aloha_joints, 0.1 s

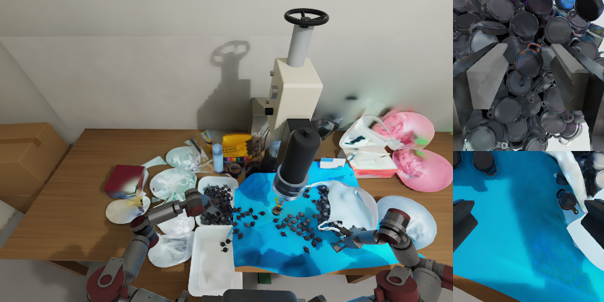R joints 136 -28 -87 -121 84 129 12, 321 -460 159, 30 3 -95, 61 -77 17, 82. L joints 23 76 -27 -75 -59 78 -13, 493 135 72, 21 -31 -93, -82 -57 0, 36. Camera -53 62 1222, 66 3 -75, 3 -100 -1
[0.395, 1.330, -0.469, -1.306, -1.038, 1.357, -0.236, 0.43, 2.365, -0.483, -1.520, -2.115, 1.458, 2.257, 0.218, 0.99]

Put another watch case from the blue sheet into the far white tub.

[0.338, 1.331, -0.491, -1.342, -1.064, 1.429, -0.279, 0.49, 2.365, -0.483, -1.520, -2.115, 1.458, 2.257, 0.218, 0.99]
